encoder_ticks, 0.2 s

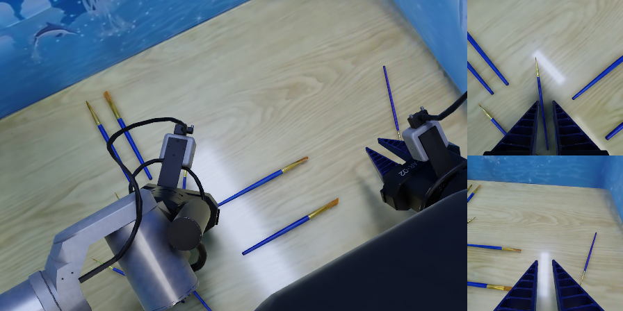R joints 43 -31 3 -138 -19 29 -84, 267 -279 111, 81 12 -57, 14 -99 -1, 23. L joints -59 38 -78 -107 34 63 36, 353 5 44, 36 -28 -89, -62 -78 0, 22. Camera 149 30 874, 26 -14 -95, -48 -88 0
2537,1691,2085,474,1830,2373,1095,23,1376,2484,1163,835,2437,2763,2458,22

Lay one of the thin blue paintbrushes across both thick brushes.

2537,1691,2085,474,1830,2373,1095,22,1380,2474,1168,847,2438,2781,2436,22
